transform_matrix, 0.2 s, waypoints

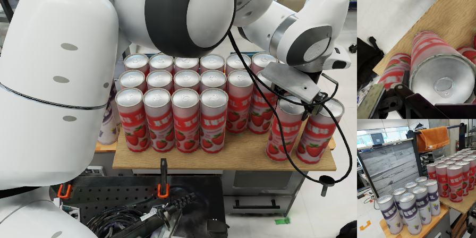R 486 -466 253, -1 1 -100, 70 72 0, 79. Camera -131 -209 908, 66 6 -75, 5 -100 -4
matrix: -0.715 0.699 -0.009 0.486 0.699 0.716 0.008 -0.466 0.012 -0.001 -1.000 0.253; gripper: 0.079

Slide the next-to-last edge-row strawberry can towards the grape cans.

matrix: -0.715 0.699 -0.009 0.487 0.699 0.715 0.004 -0.459 0.009 -0.003 -1.000 0.253; gripper: 0.071
